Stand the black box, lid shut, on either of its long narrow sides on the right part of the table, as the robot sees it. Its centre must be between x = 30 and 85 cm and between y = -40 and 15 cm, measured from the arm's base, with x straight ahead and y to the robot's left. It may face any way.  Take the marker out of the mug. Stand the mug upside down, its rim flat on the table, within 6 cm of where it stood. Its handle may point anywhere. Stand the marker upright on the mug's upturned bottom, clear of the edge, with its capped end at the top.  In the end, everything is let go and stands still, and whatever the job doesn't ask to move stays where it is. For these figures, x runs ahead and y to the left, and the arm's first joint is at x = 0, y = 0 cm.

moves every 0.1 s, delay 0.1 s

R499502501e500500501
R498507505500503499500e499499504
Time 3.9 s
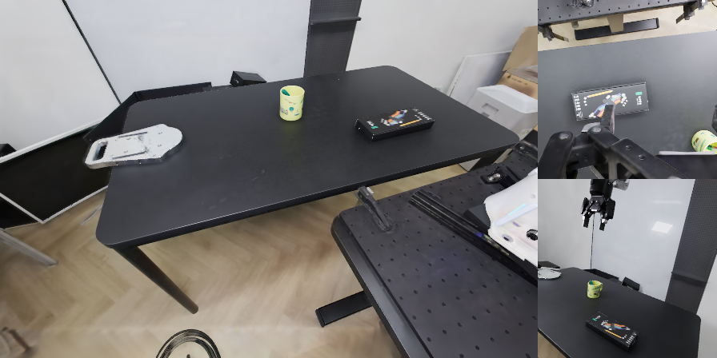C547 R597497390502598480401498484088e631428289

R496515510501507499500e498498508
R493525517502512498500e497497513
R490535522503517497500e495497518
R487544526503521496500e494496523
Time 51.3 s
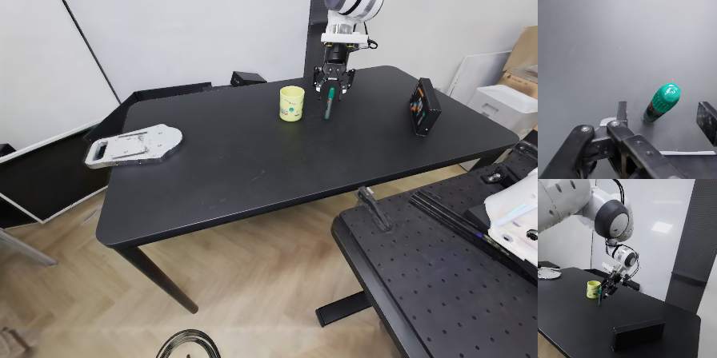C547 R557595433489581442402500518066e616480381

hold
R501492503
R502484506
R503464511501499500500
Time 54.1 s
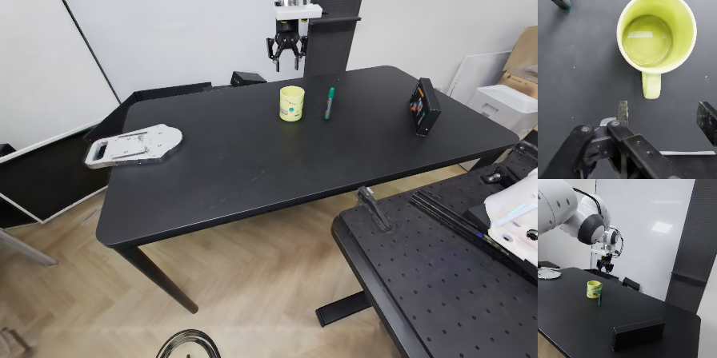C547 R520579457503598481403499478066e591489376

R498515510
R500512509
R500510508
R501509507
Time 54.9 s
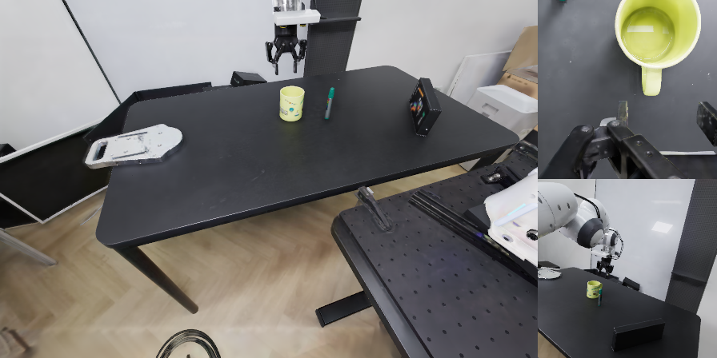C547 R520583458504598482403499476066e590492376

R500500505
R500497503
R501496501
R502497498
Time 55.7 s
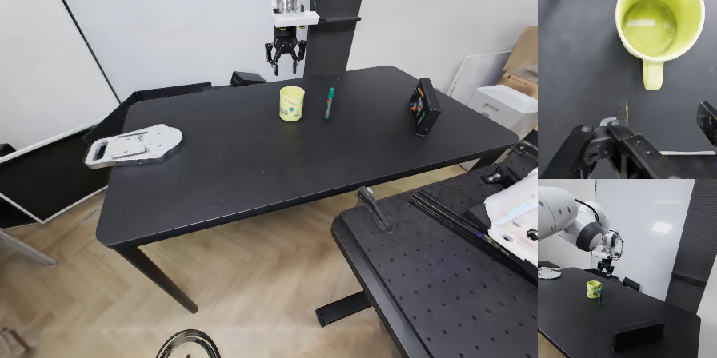C547 R520583460503598483403499476066e589495376

hold
hold
hold
hold
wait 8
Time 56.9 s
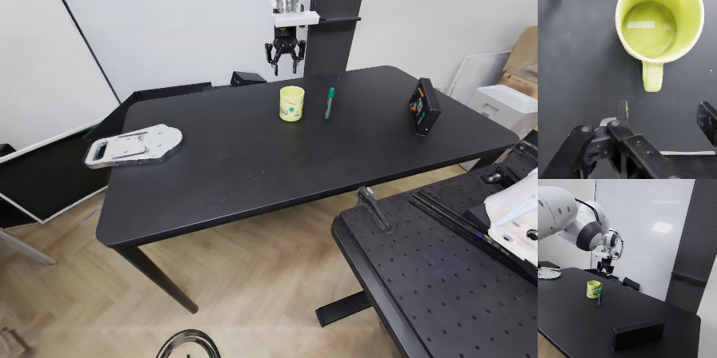C547 R520583459504598483403500476066e589494376

hold
hold
hold
hold
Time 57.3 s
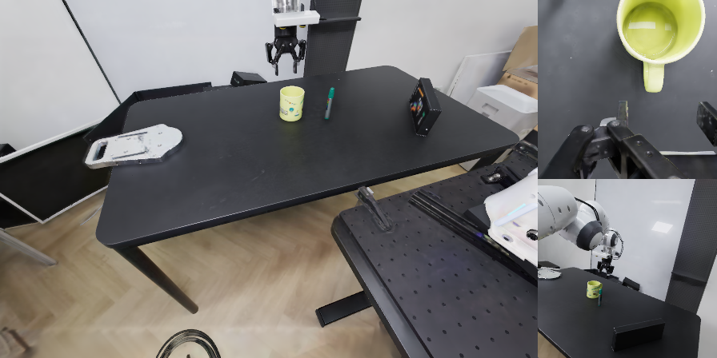C547 R520582459504598483403500476066e589494376

hold
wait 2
R499510499501500500495
R499519497501501500495
R499530496501501500483
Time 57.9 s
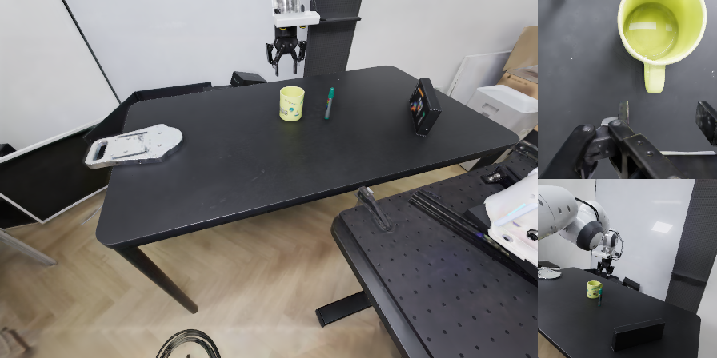C547 R520583459504598482403500476063e589494377

R500534497501501500487
R501534498501501500490
R500526501
R500523503502502500492
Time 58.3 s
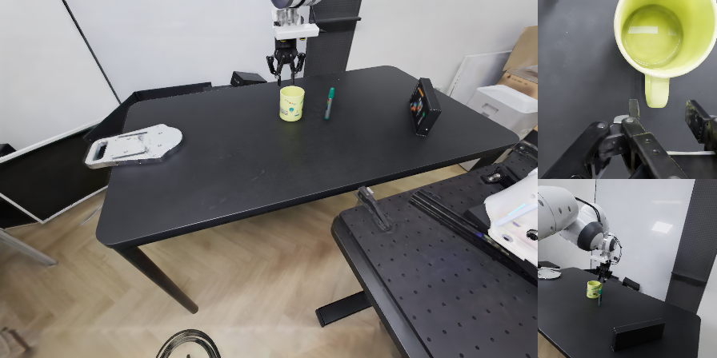C547 R521591456504598481403499475047e590494377

R499521504502502500492
R499520504502502500494
R498519504
R498518505
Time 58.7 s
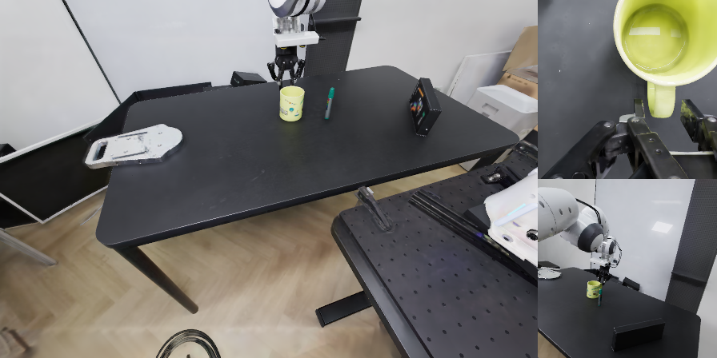C547 R521596455504598481403499476039e590496377

R498517505
R498517505
R498517505
R498515506
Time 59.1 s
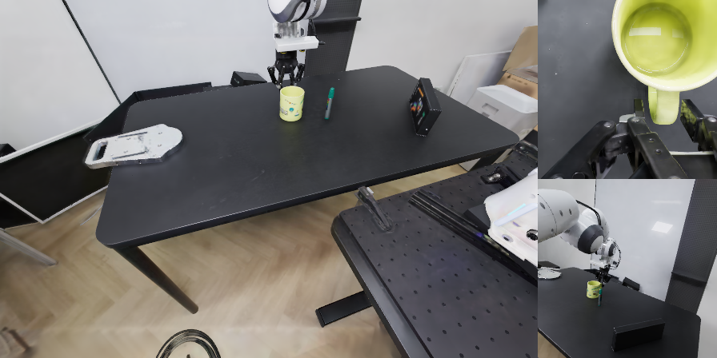C547 R521599455504598481403499476039e590497378

R498512506
R498509506
R498508507
R498507507
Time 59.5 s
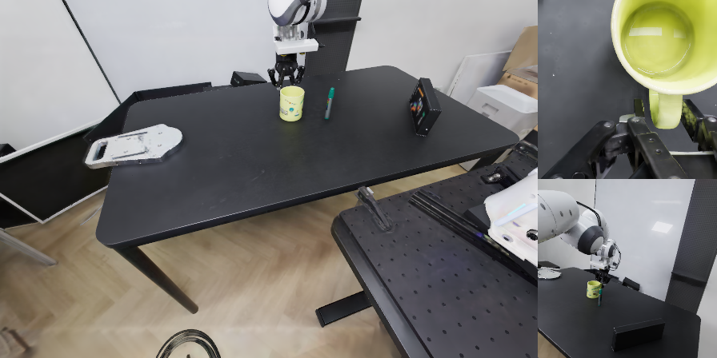C547 R521600455504598481403499476039e590498378

R498507507
R498507505
R498505504
R498503503
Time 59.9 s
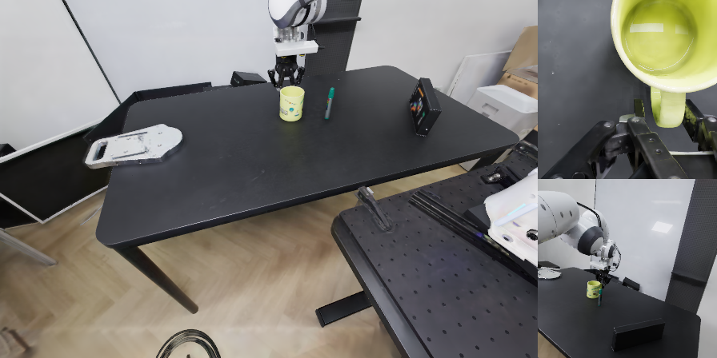C547 R521602455504598482403500477039e590498378

R498500503
R497499502
R498499501
hold
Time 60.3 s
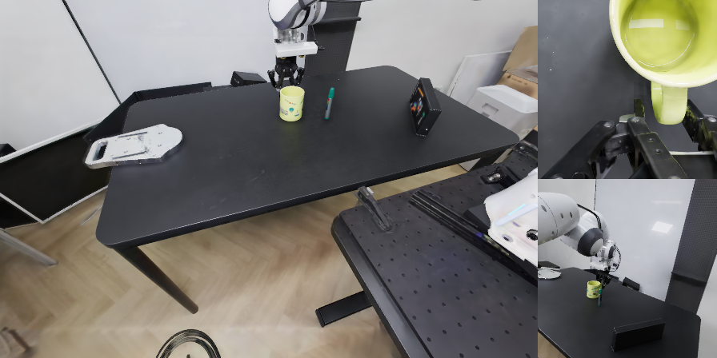C547 R521602457503599483403499478039e590499378

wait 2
R502499499
R502499499
R501499498
R501499498
hold
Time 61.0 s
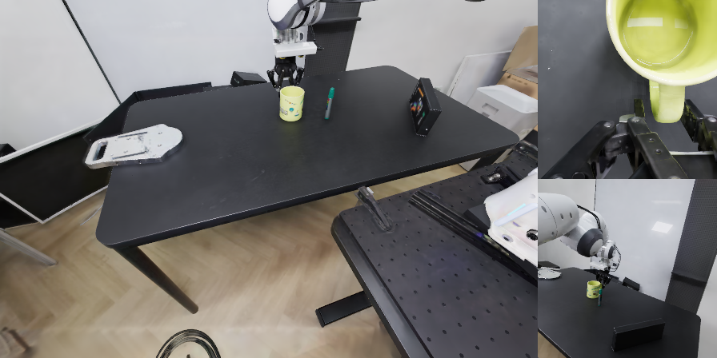C547 R520602457504599483403500477039e589500378

hold
hold
hold
R500499500500499500460
R500499500500499500460
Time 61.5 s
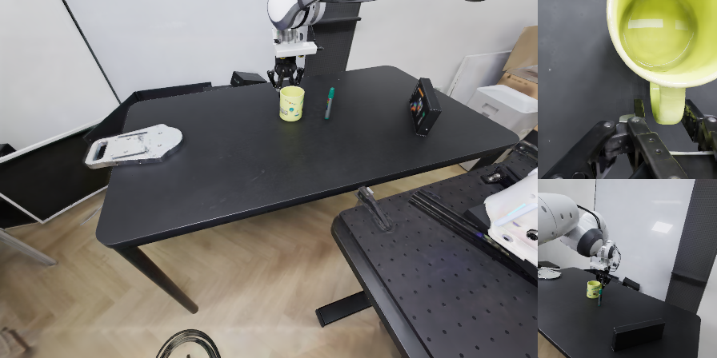C547 R521602456504598483403500477036e589500378

R500499500500499500463
R500499500500499500474
R500500500500500500482
R500500500500500500482
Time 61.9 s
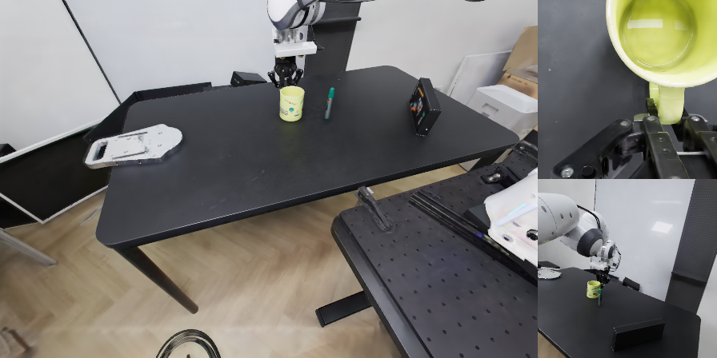C547 R520602456504598483403500477018e590499378

R500500500500500500482
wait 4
R504497502502502501490
R507495504504505501490
R515490509509511502490
R523485513514516502490
R530481512517520502490
R536479508518521501490
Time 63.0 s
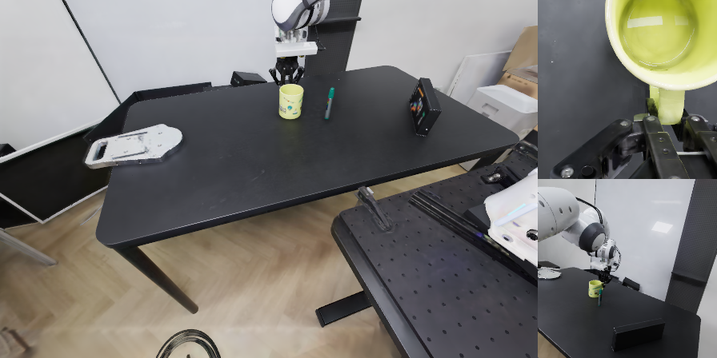C547 R523600462500600494401500490018e593492378

R538478502518522500490
R537477497518522499490
R535477494518521498490
R533476493519521498490
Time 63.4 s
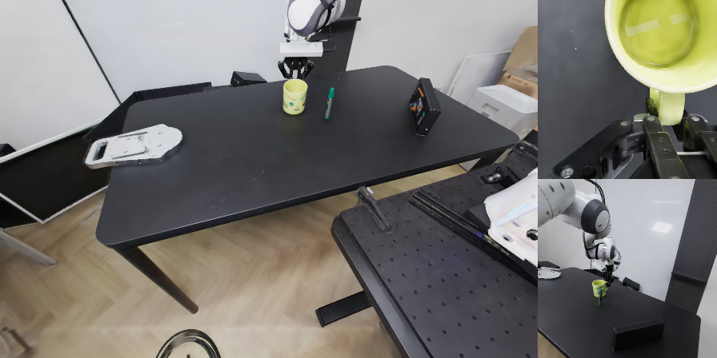C547 R530596467501599511400501508018e596480375

R530475492519520497490
R528474491520520497490
R525473490520520496490
R522472490520519495490
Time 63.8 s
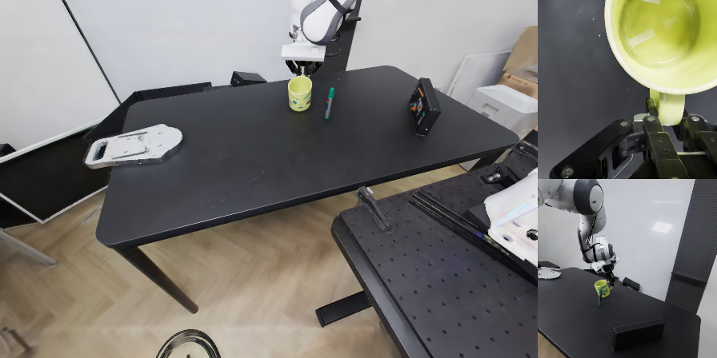C547 R540591469513594532405503531018e592469368

R519471489520519495490
R517471490520518495490
R515473489519517493490
R516474489519517492490
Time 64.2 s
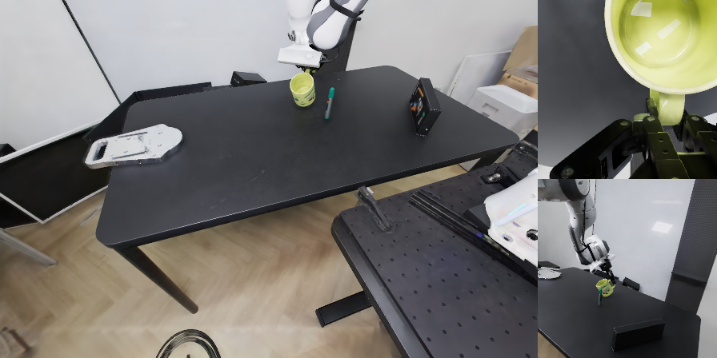C547 R545584469528584547412502548018e585464360

R514476489519516490490
R512477489519516489490
R509483490518515488490
R507488492518514487490
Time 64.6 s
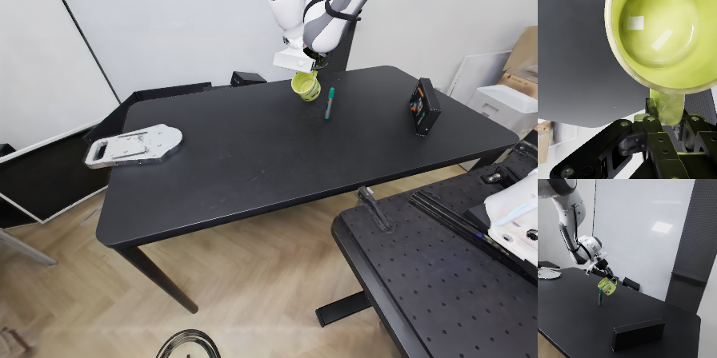C547 R548578467544571555421502561018e578464354

R503495495518512486490
R500501498519511485490
R497505500518509485490
R495507502516508485490
